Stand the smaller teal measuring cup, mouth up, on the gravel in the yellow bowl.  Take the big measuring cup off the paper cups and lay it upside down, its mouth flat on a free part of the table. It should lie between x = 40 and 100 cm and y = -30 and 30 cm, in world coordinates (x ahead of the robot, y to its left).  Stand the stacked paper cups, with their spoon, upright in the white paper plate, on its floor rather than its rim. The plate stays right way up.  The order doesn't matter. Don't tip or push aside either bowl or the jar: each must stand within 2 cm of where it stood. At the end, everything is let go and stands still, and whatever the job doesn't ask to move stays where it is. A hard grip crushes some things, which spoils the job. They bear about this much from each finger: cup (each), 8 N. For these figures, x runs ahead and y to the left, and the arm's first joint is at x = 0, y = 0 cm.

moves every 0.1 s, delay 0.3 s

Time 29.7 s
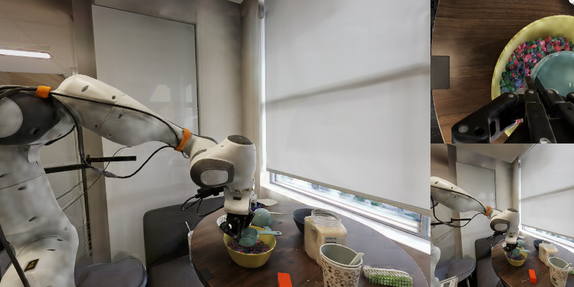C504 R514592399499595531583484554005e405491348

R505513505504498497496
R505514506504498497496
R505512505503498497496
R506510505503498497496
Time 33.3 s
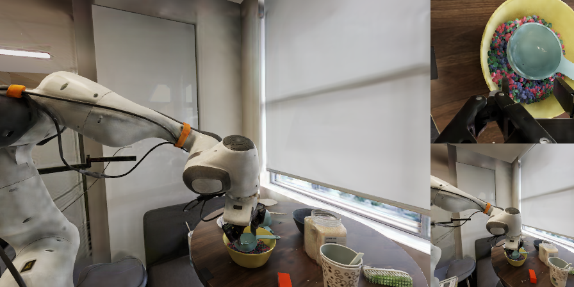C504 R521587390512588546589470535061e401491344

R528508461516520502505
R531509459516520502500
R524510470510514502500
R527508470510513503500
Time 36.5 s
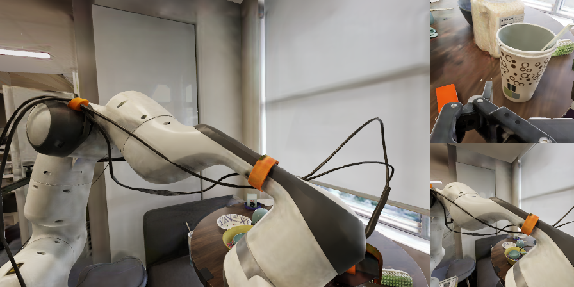C504 R562585345553537576583496444089e438500348

R502506497
R501503499
hold
hold
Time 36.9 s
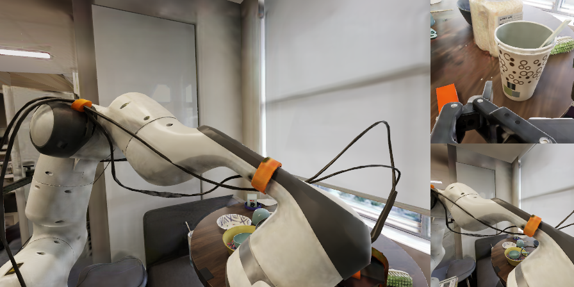C504 R563586344552537577583500444089e439501348

R499498501
R499499501
hold
hold
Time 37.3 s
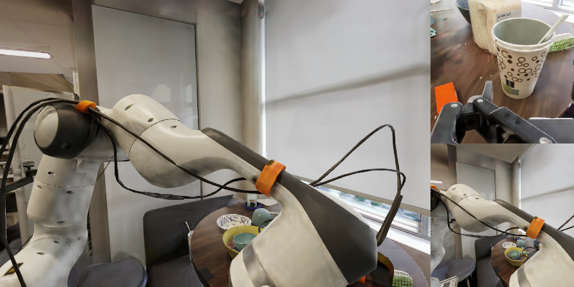C504 R563587344552537577583501444089e440502348

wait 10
R505508511
R511516521
R512517521
R518524523
R522528525
R525527526497502499500
R527525527497501498500
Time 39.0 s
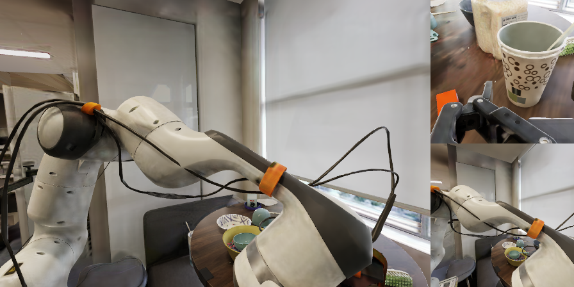C504 R565588350550536578584503445089e441502349

R526519523496501498500
R525514518496501498500
R520510509496501498500
R516508503497501498500
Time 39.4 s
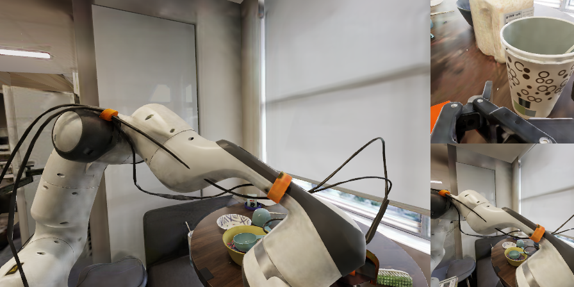C504 R569593359551536579583504445089e445504351

R512507499497501498491
R511507498497502499491
R510508498497502499494
R510508498497502499500
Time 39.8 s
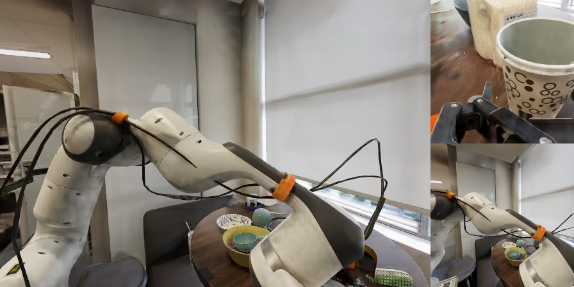C504 R572595363550536579584503445088e447506353

R508507499
R506506500
R503504499
R501501499
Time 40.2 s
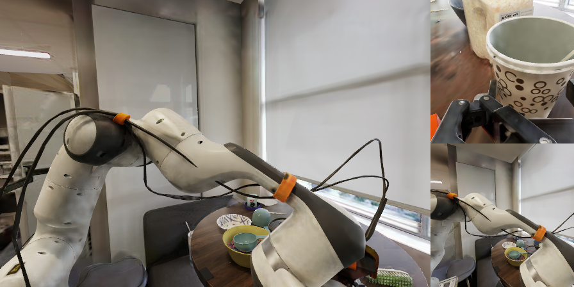C504 R573595362552537577583502444080e447506353

R500499498
R499498498
R499490499
R498483500
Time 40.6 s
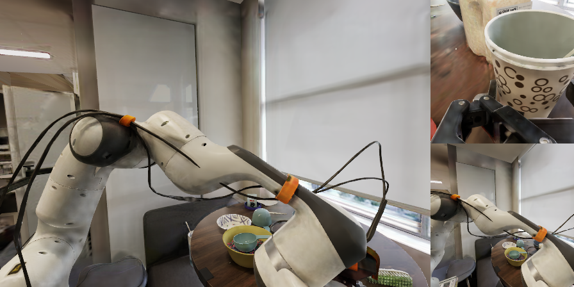C504 R575597362552538577583501444080e449507354

R498481501
R496480502
R494482503
R493484502
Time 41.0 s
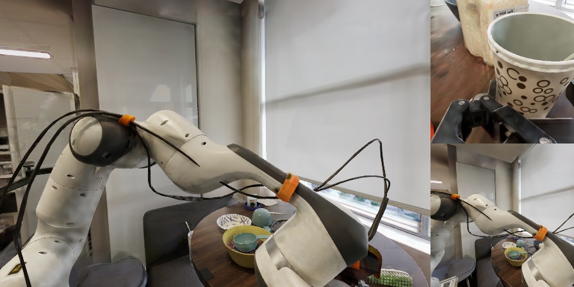C504 R576595361553538576583499444080e448507354

R492485502501499503500
R492485502501499503500
R491481502501499504500
R491477502501499504500
